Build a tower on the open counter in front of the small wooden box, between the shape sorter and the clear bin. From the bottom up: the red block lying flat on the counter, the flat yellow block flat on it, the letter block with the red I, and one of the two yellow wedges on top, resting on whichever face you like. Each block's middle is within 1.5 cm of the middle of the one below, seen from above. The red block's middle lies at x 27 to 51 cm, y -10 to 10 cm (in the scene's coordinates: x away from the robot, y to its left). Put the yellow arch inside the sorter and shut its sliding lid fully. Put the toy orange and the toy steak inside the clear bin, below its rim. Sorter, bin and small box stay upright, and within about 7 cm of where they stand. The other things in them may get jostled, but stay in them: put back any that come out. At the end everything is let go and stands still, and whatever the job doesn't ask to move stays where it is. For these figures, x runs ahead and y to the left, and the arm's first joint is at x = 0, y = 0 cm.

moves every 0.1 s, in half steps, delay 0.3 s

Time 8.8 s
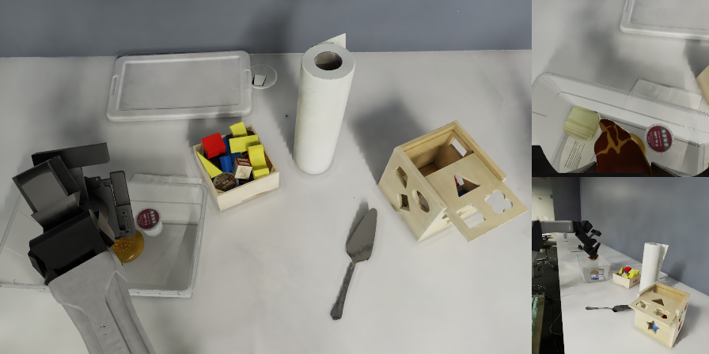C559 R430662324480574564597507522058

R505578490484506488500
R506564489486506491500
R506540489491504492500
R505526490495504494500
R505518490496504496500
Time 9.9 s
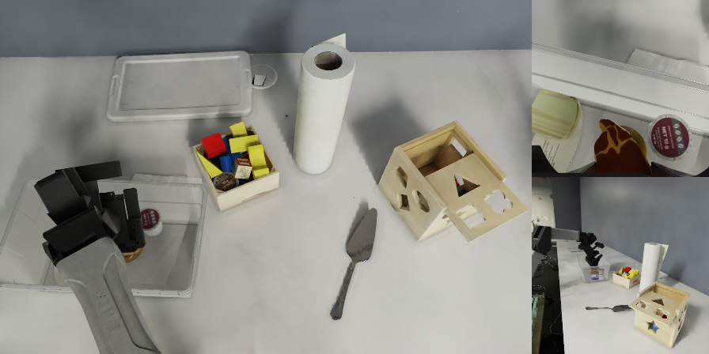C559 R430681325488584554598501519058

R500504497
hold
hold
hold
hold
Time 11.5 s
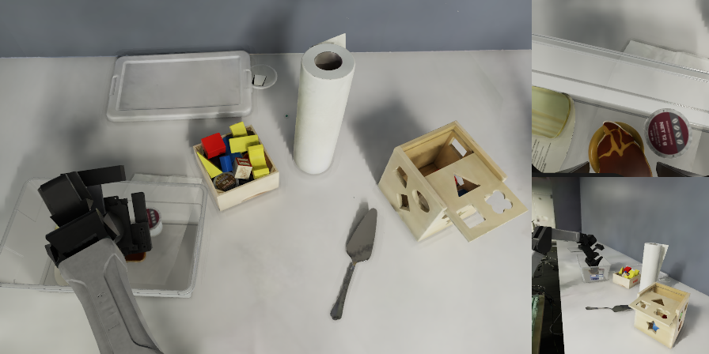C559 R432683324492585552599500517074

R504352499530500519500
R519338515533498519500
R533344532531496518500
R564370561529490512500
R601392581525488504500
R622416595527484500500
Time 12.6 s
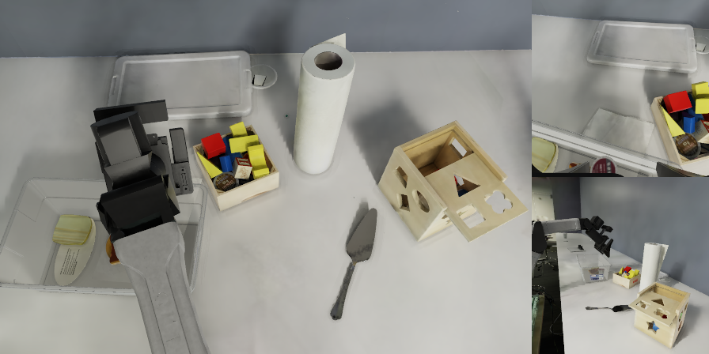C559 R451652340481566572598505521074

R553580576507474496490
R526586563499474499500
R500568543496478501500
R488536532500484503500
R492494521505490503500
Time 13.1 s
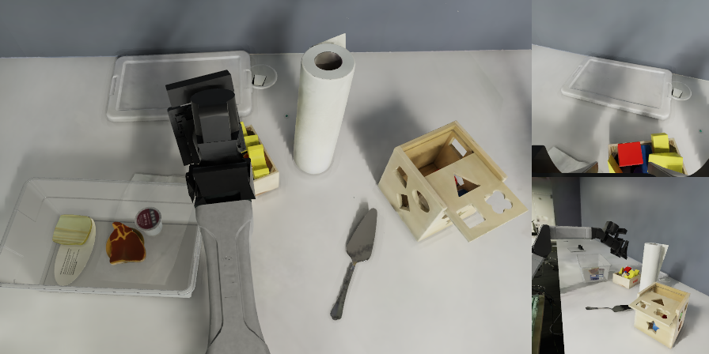C559 R472655364471548583594500533055

R499470517510494502500
R502468514510496502500
R502480511508496501500
R504484510506498500500
R505486509
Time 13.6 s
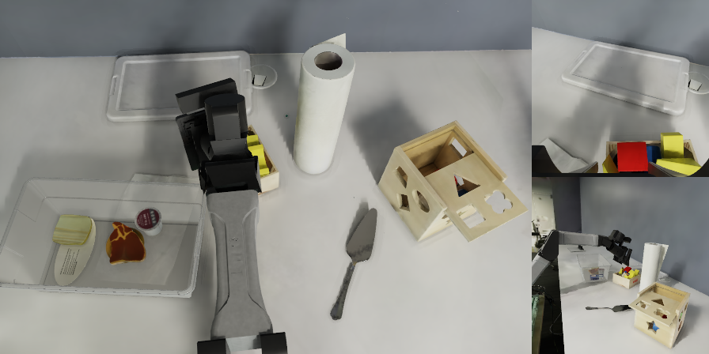C559 R470665367464552578592503540055

R504488507
R504496504
R504506502
R506510500
R506506500
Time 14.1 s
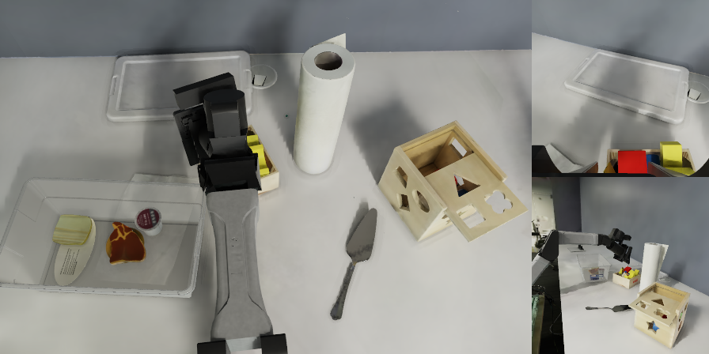C559 R469661368463548579591502541055

R506502500
R503498500
hold
hold
hold
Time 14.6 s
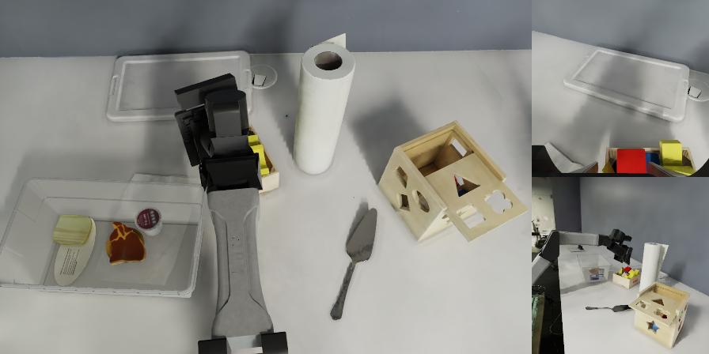C559 R470663368463549579591502541055

R500504516503500500500
R499512533504502499500
R499522541
R499530541
R501522526
R502510511
R501508507
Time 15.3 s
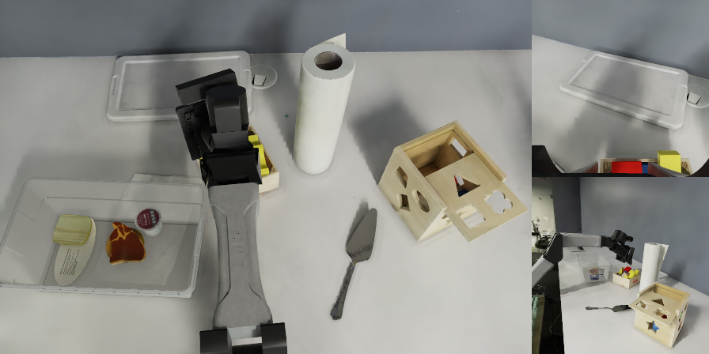C559 R470664373463548580591501541055

R499512508500500500500
R499524508
R498530510
R498528507497500500500
R497530503
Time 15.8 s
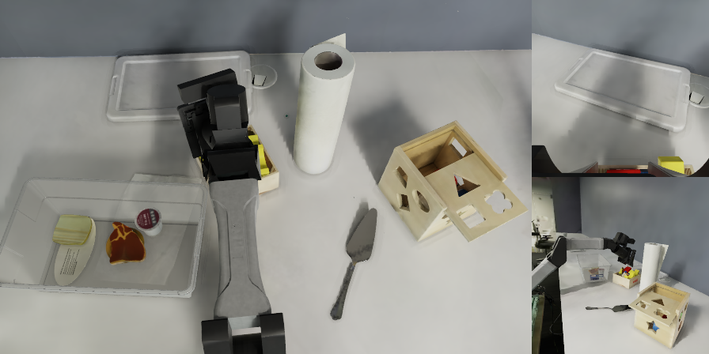C559 R469667376463548579591502541055

R497528503
R499520501
R497514500
R497510500
R497510500
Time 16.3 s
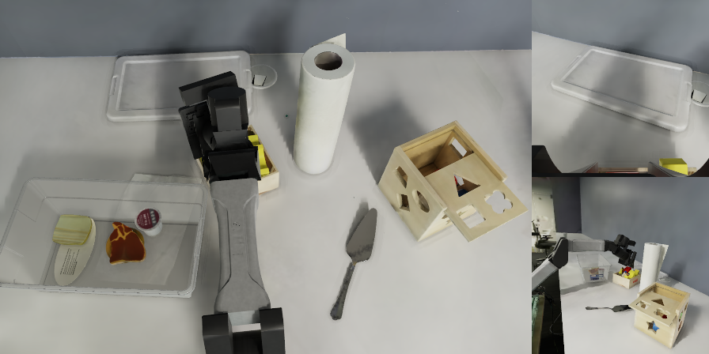C559 R469670377463549579591502541055

R497510500
R497510500
R497508500
R499510499
R499510499
R499510499
R500510497
R499508499
R499508499
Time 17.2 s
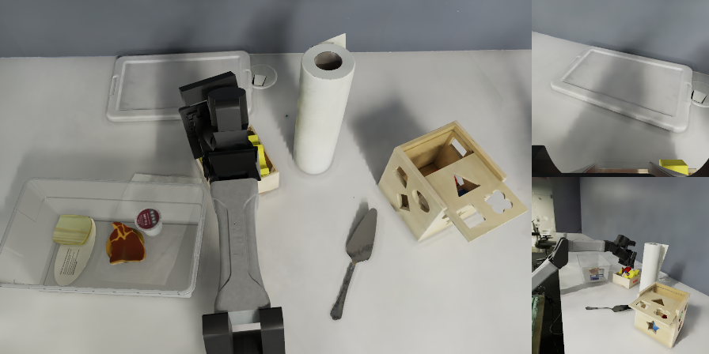C559 R469670377463548580591502541055

R502512496496500501500
R503516495494500500500
R502512496
R502506496
R502504496
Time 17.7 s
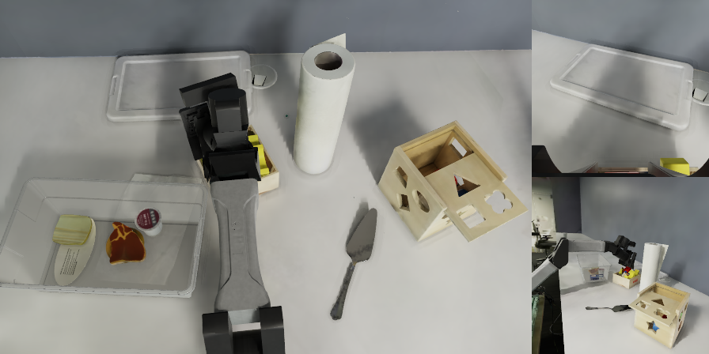C559 R469671377463549579591502541055

hold
hold
R501496499
R501496499
R501496499
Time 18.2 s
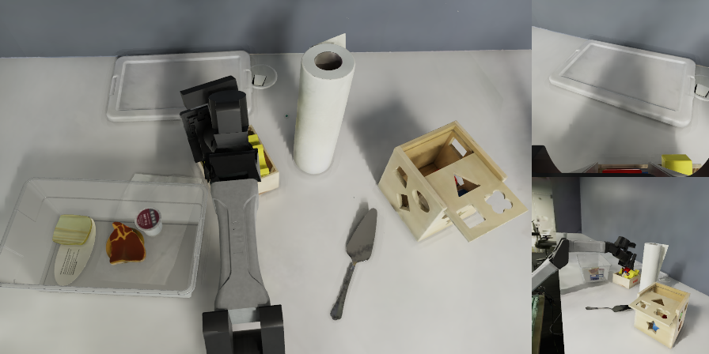C559 R469673377463550578591503541055

R500494500
R500494500
R501494501
R501492501
R501492501
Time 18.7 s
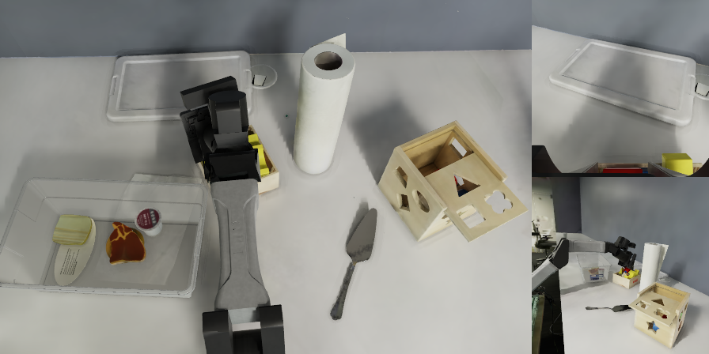C559 R469673376463551578591503541055

R501494501503500500495
R501494501503500500495
R501494501501500499490
R501494501501500499490
R501494501501502499490
R501492501503502500490
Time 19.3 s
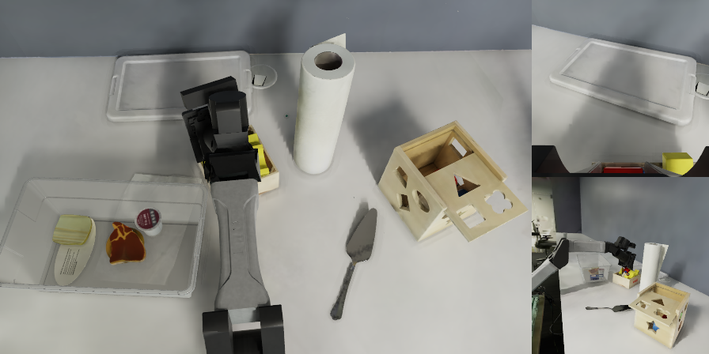C559 R469673376463551578591503541047

R501494501503502500495
R501494501501502499490
R501496499500502500495
R500496500500500500495
R500496500500500500495
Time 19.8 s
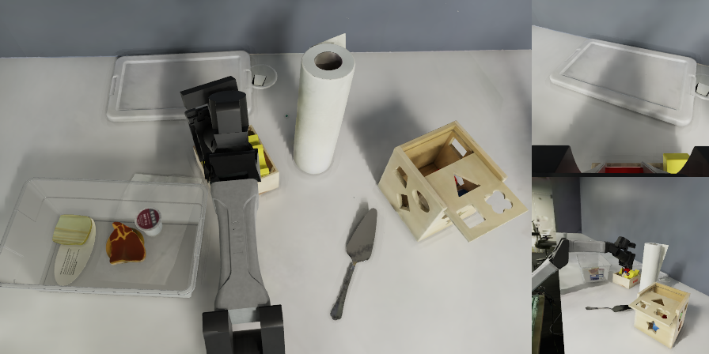C559 R469673376463551578591503541036

R500496500500500500505
hold
R500496500
R500494500
R500494503
R500494503
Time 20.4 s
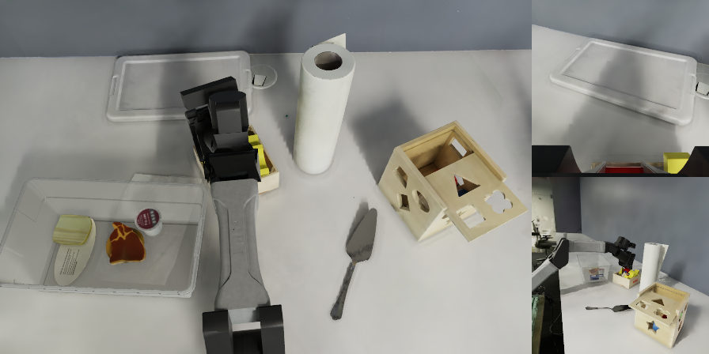C559 R469673376463551578591503541036

R501494501
hold
hold
R500504500
R500504500
R500504500
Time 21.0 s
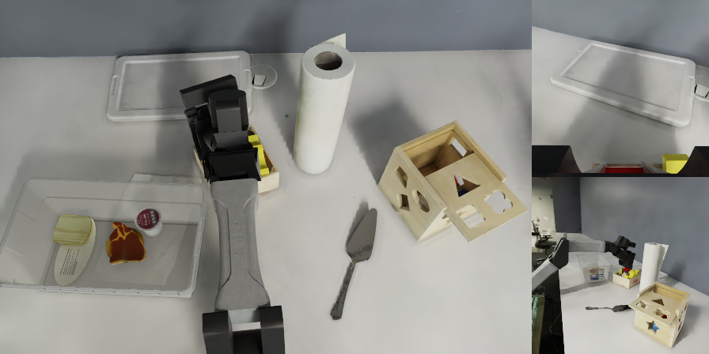C559 R469672376463551578591503541036

R500470497506500500500
R499436493511500501500
R499410490517500501500
R497386487521500503500
R499358477525500502500
R502346472527500503500
R515346447524504503500
R530356425518510503500
R559390397507526502500
R582420385503540503500
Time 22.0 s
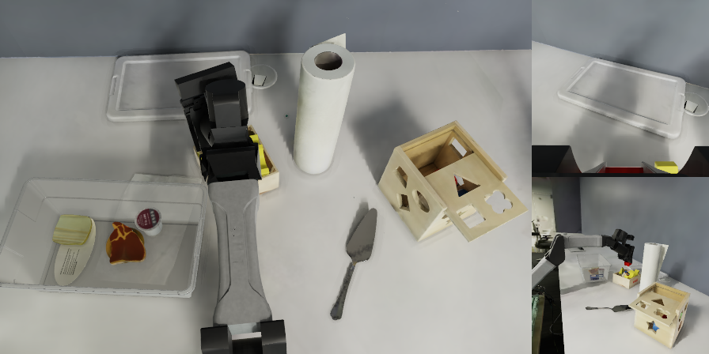C559 R470661375463545582591500541036

R590482378497544503500
R588532379496542504500
R581574378490538504500
R577594379488536505500
R574592379488534505500
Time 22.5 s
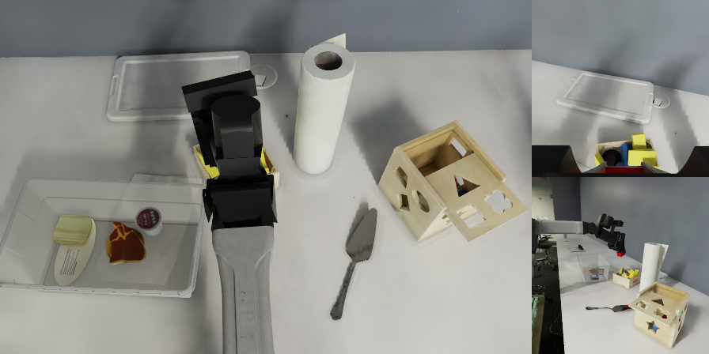C559 R481642354478538590597497525036

R573582377493532504500
R564570391494528502500
R556568403494526502500
R540578430487520503500
R530592447480516504500
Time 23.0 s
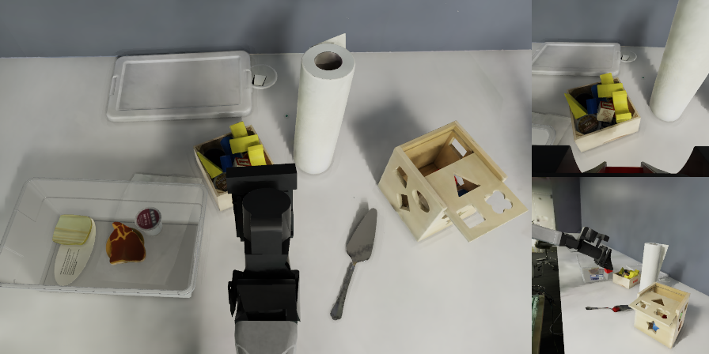C559 R497661329497545589600499504036

R518594466478510506500
R510592478478506506500
R502578487480504504500
R499570487483502505500
R498546489489502502500
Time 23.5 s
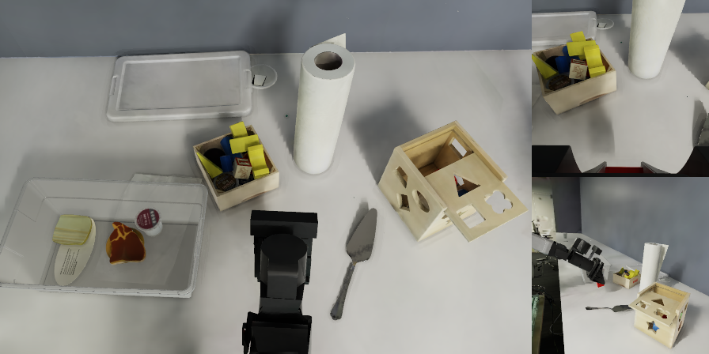C559 R504674318506553585600499494036

R498532489493502504500
R498524491494502502500
R498522491
R498522491
R498522491
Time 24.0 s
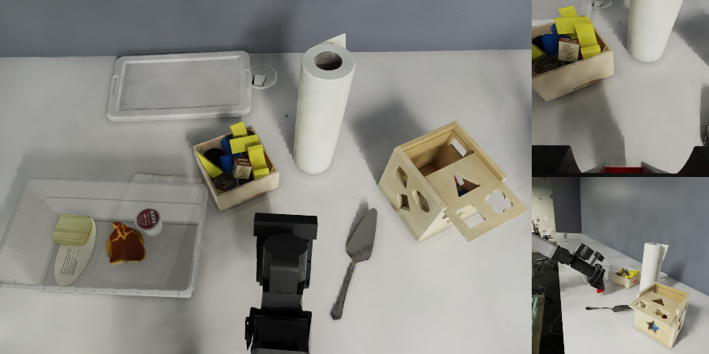C559 R505682317507559580600499493036

R498520491
R498514494
R499506499
R500500500
hold
R499508499
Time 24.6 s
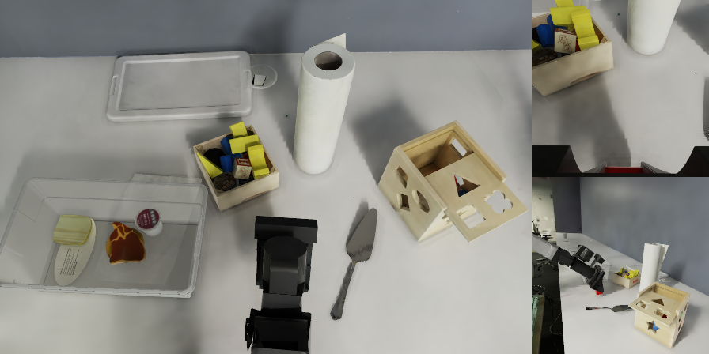C559 R505685316507561579600500492036

R499514499499500501500
R500518497496502501500
R500516497
R499510499
R499504499
hold
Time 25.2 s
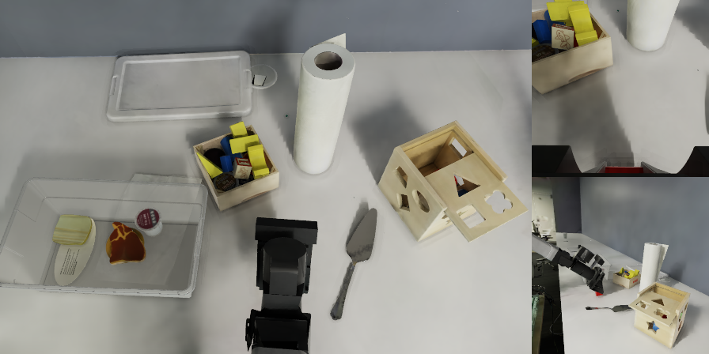C559 R505687316507562578600500491036

hold
hold
R499500501499500501522
R499500501499500501522
R499500501500500500514
hold
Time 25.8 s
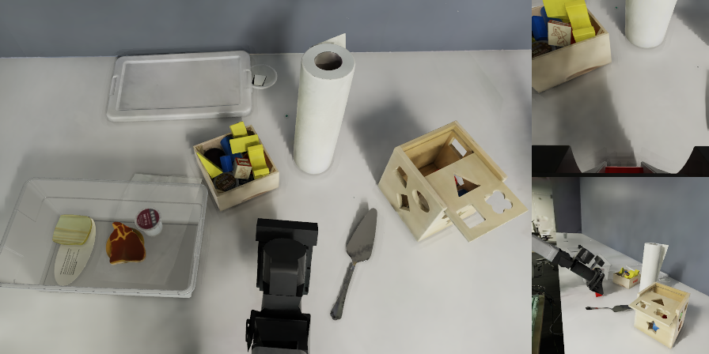C559 R505688316507562578600500490036

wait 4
R501468501510500499500
R503440500517500498500
R496416514521496497500
R491398529524492497500
R478394572517484495495
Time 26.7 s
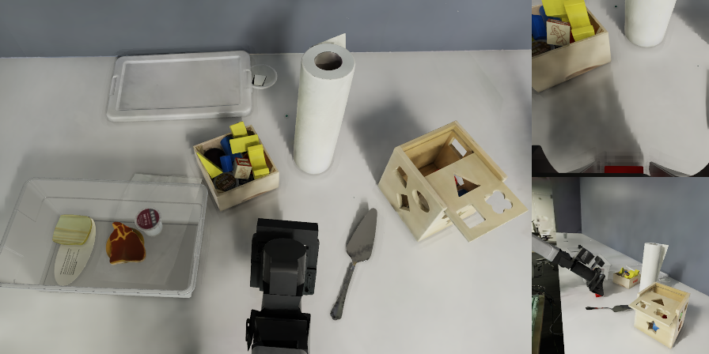C559 R505688316507562578600500490058

R468390611510474494495
R456394640506466492494
R447410643503460492500
R446418638502460493495
R446416636503460492500
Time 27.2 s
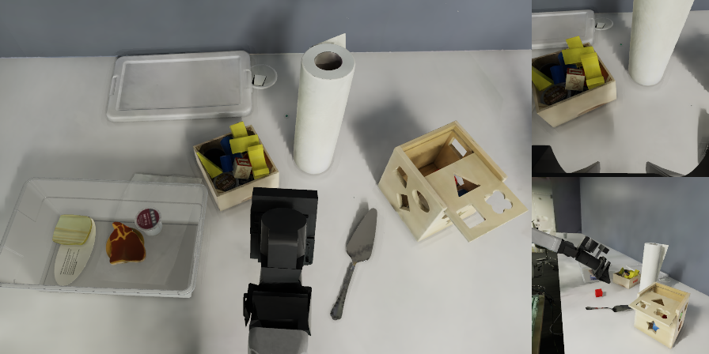C559 R504671328505556583600499495051

R452448617503464495500
R458484598502470496500
R469514562497478500500
R476526540497482500500
R481512517500486500500
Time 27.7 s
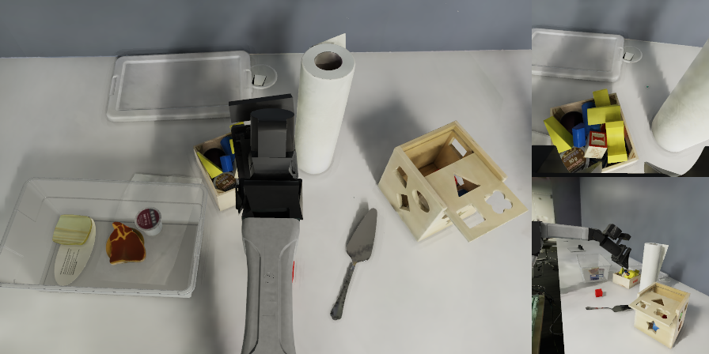C559 R497659353492559581599496512047

R484492509503490500500
R486482505506492500500
R487482506506492500500
R486486505503492500500
R486486505503492500500
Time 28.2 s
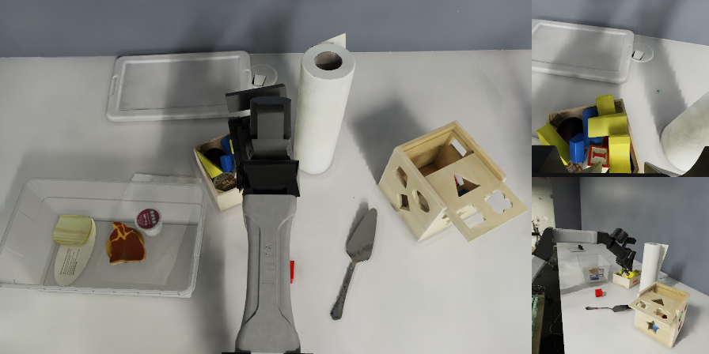C559 R495665361487562577598496519047

R488488505503492500500
R491498502
R496506501
R499506501
hold
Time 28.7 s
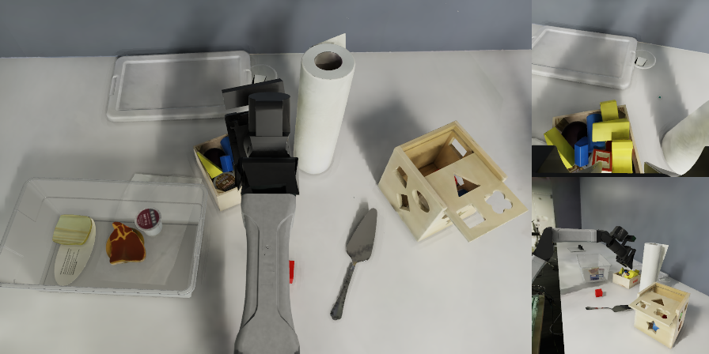C559 R493662362485560579598496521047

hold
R500496500
hold
hold
hold
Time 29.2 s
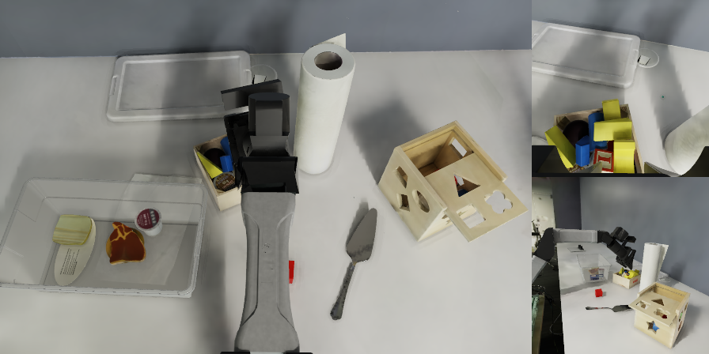C559 R493663362484561578597496523047

R498508513
R495518528503498503500
R496530535
R498538537
R500526524
R502508514
R501506510501500501500
R501512513499500501500
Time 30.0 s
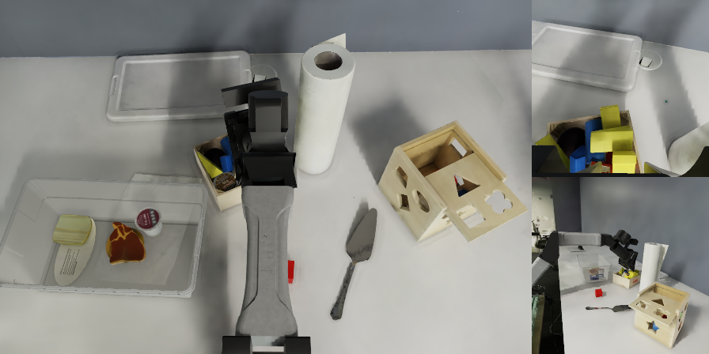C559 R492667367483561578597497524047

R501528513
R501540510493500501500
R501540507493500501500
R501530507
R501516504
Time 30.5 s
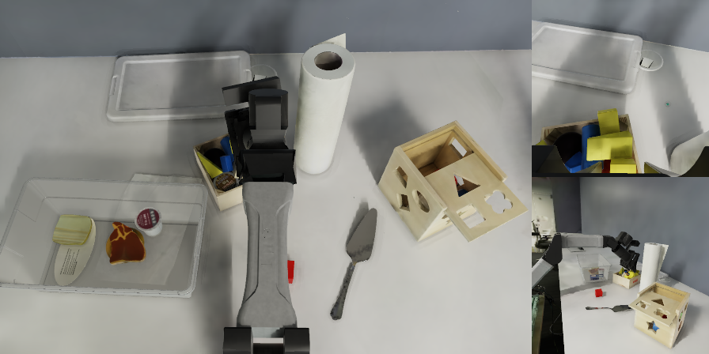C559 R492669369482561577597497525047

R500506503
R500504503
R500504503
R500504503
R500504503
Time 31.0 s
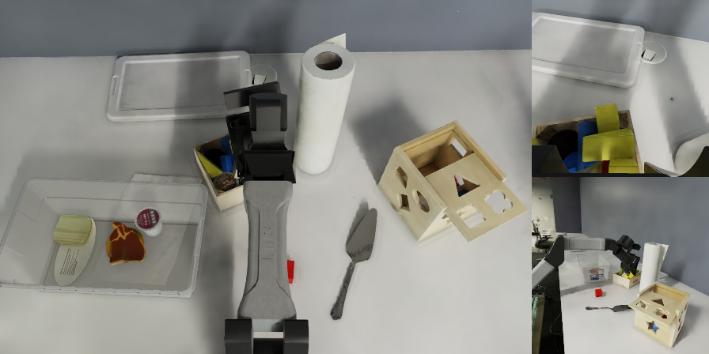C559 R492674370482563576597498525047

R501504501
R500504503
R501504501
R500504500
R500504500
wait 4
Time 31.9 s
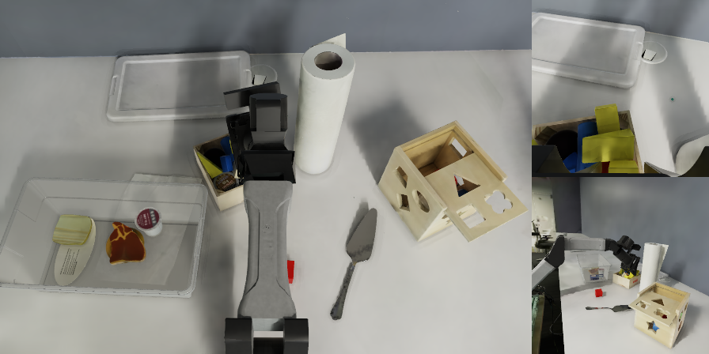C559 R492674370482563576597498525047

R501500499499500501495
R501500499499500501495
R501500499500500500490
R501500499500500500490
R501500499500500500490
R501500499500502500490
R501500499500502500495
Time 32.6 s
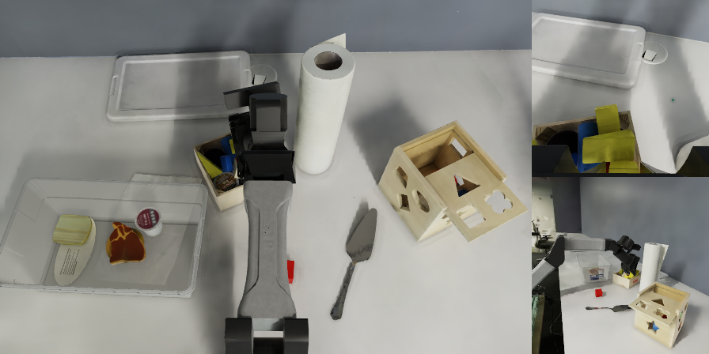C559 R492674370482562576597498525033

R503500500500502500490
R501500499500500500495
R503500500500500500495
R501500499500500500495
R501500499500500500505
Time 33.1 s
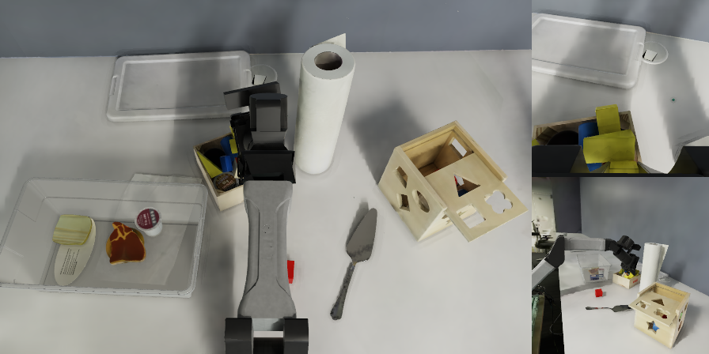C559 R492674370481562576597499525027

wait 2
R500470500506500500500
R500440500513500499500
R501412501521500500500
R504384502527500500500
R508354491530502500500
R510334478531502499500
R529326451534516499500
R547328424534528502500
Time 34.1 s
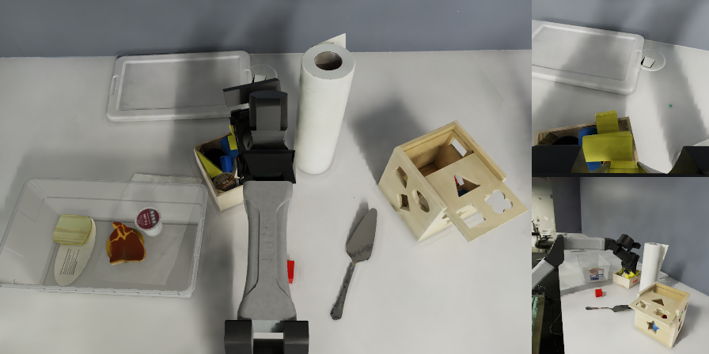C559 R492670371481559578597498525027

R580352397532552506500
R606382388528572510500
R640434411519584513500
R664472441513588515500
R684490473513584515500
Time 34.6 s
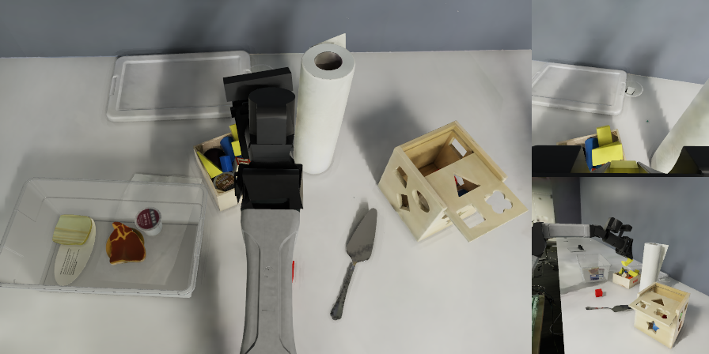C559 R495647362488544589599495516027

R692494485513578515500
R689480493518572511500
R686482502518570511500
R680476507519566510500
R675466505524566509500
